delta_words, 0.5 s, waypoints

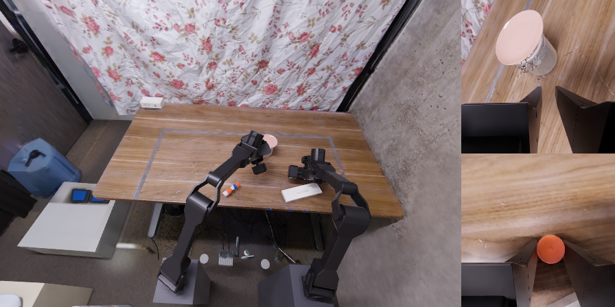R 398 837 522, 8 87 48, 99 0 -16, 22. L 151 745 586, 38 70 60, 37 49 -79, 15. Camera 856, 2 79 62, 100 -3 0

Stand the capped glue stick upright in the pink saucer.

R up 33 near 1 close 22 L left 24 down 10 near 30 tipnear 23 ccw 32 tipright 19 open 4
